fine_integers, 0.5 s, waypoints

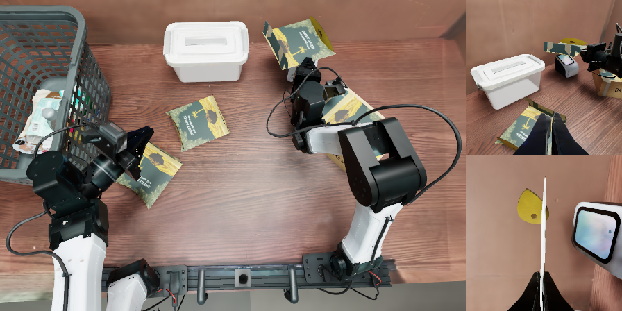R 538 -220 158, 97 -25 -6, -7 -3 -100, 2. L 307 189 266, 74 -66 -14, -66 -75 2, 0. Camera 60 29 792, 33 -3 -94, -8 -100 0
53809,-21952,15810,-11587,14318,-13918,155,30685,18934,26553,19399,-7193,16737,0

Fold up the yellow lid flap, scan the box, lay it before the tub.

55162,-24287,14069,-10375,15866,-15161,0,30681,18933,26548,19314,-7266,16685,0
